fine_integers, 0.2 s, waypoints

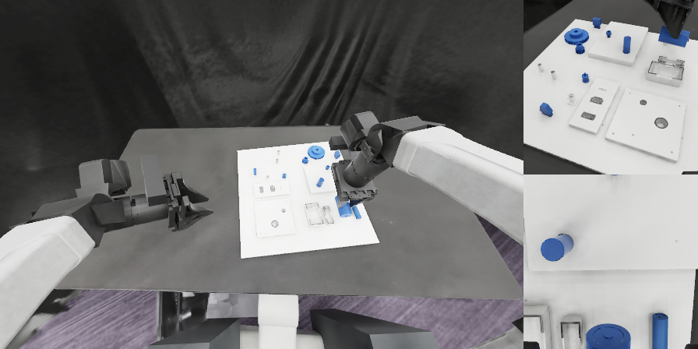R 350 -183 74, 14 0 -99, 2 -100 0, 27. L 344 182 130, 37 -82 -43, -91 -41 0, 35. Camera 157 37 547, 54 1 -84, -4 -100 -4
35009,-18286,7442,-31317,-282,-2239,2725,34376,18190,13029,18959,-12265,11954,3468

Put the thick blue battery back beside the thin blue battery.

34914,-19462,7518,-31186,-954,-2661,0,34384,18180,13023,18957,-12261,11951,3496
